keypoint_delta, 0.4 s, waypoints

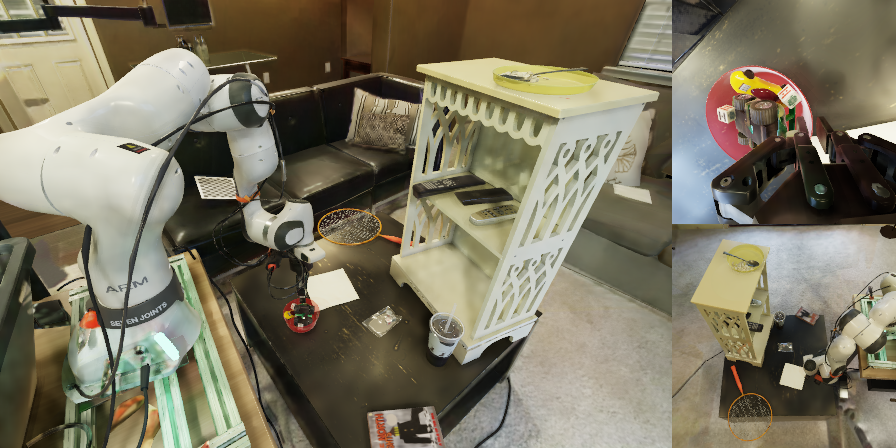R -121 848 761, 0 97 -25, -1 25 97, 13. Camera 900, -1 58 81, 100 1 0

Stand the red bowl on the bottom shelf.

R501510501499500498499501507
